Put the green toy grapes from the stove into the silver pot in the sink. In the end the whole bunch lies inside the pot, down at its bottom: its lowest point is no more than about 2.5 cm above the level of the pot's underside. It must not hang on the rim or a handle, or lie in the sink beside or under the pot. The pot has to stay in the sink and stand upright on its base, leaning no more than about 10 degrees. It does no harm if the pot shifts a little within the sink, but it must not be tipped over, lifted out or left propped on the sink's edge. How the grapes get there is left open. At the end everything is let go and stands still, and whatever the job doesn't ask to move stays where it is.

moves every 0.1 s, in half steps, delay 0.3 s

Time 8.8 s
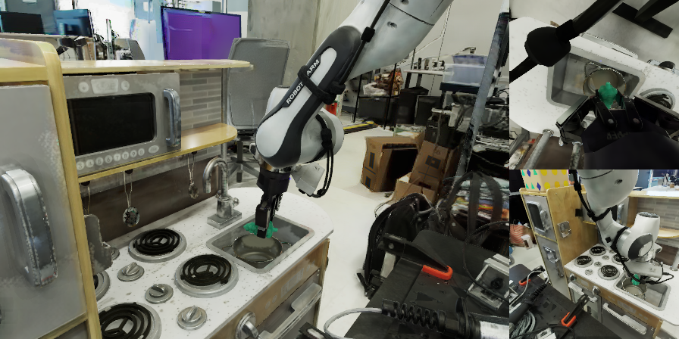C521 R510609429491600503470500405041e572467361

hold
hold
hold
R498520501
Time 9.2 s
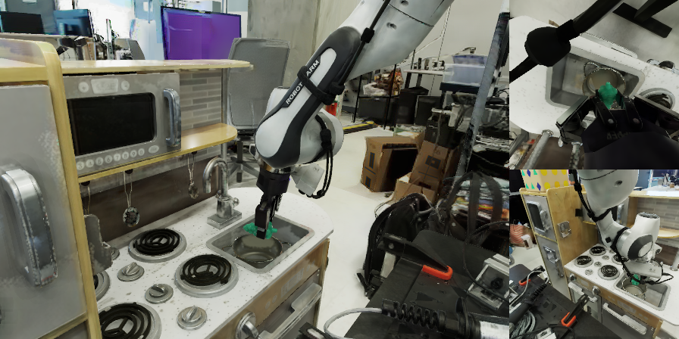C521 R510609429490599503470500405041e572468361

R497542503
R495568504
R491590505
R488592507
R486588511
R486568514
R487550519
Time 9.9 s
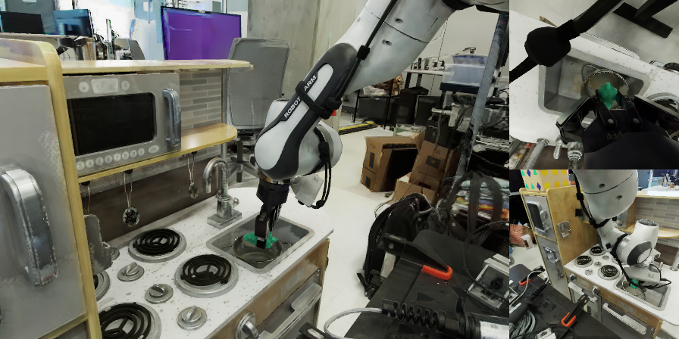C521 R510617428491600501470498405041e572474362

R488530517
R491518515
R495510512504498499515
R496506511503498497515
